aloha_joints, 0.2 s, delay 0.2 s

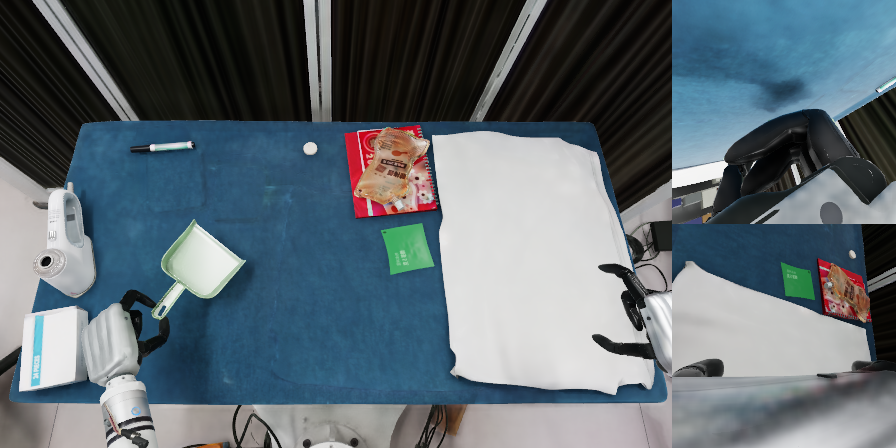R joints 5 -59 1 -90 -93 86 13, 329 -402 203, 39 63 -68, 85 4 53, 100, tips -30 73 137, -36 156 139, -42 82 97, -58 80 89, -63 82 58. L joints -6 -102 -12 -117 59 104 43, 329 291 116, 61 -42 -67, 74 59 31, 21, tips 7 94 118, 23 112 142, 29 81 92, 42 78 76, 60 72 74. Camera 190 -3 854, 38 0 -93, 1 -100 0
[-0.111, -1.773, -0.202, -2.048, 1.027, 1.814, 0.748, 0.22, 0.007, 0.094, 0.118, 0.023, 0.112, 0.142, 0.029, 0.081, 0.092, 0.042, 0.078, 0.076, 0.060, 0.072, 0.074, 0.091, -1.023, 0.021, -1.575, -1.631, 1.499, 0.222, 1.00, -0.030, 0.073, 0.137, -0.036, 0.156, 0.139, -0.042, 0.082, 0.097, -0.058, 0.080, 0.089, -0.063, 0.082, 0.058]

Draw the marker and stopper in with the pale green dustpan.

[-0.323, -1.681, -0.300, -2.084, 0.956, 1.794, 1.027, 0.00, 0.007, 0.094, 0.118, 0.023, 0.112, 0.142, 0.029, 0.081, 0.092, 0.042, 0.078, 0.076, 0.060, 0.072, 0.074, 0.091, -1.023, 0.021, -1.575, -1.631, 1.499, 0.222, 1.00, -0.030, 0.073, 0.137, -0.036, 0.156, 0.139, -0.042, 0.082, 0.097, -0.058, 0.080, 0.089, -0.063, 0.082, 0.058]
